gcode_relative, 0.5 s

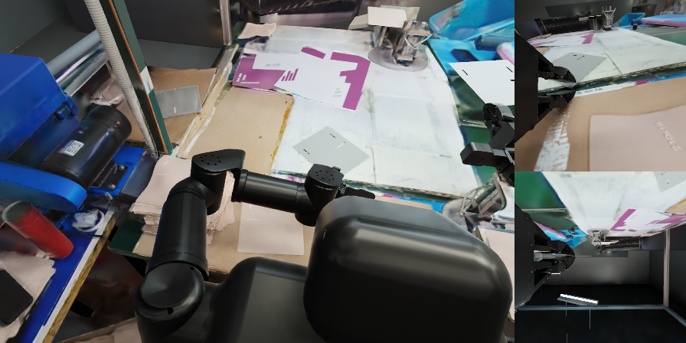R 656 -371 308, 99 13 0, 0 0 100, 2. L 563 -27 13, 68 -19 -71, -69 19 -70, 18. Camera -64 100 802, 61 13 -78, 21 -98 0

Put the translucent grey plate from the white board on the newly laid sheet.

T1 G91 G1 X0.0 Y0.0 Z0.0 A0.0 B0.0 C0.0 S0.0
T2 G91 G1 X8.7 Y-1.9 Z-0.7 A-0.1 B-0.1 C-0.1 S16.7
